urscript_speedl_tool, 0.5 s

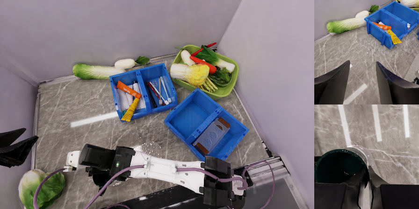R -221 644 19, -65 76 -5, -8 -1 100, 8. L -407 450 96, 42 17 89, 91 0 -42, 50. Camera 758, 0 91 40, 100 0 0

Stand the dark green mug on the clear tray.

speedl(in_tool([-0.018, -0.002, 0.020, 0.00, 0.00, 0.00]), a=5) # right
rq_move(255) # right
speedl(in_tool([0.000, 0.000, 0.000, 0.00, 0.00, 0.00]), a=5) # left
rq_move(107) # left
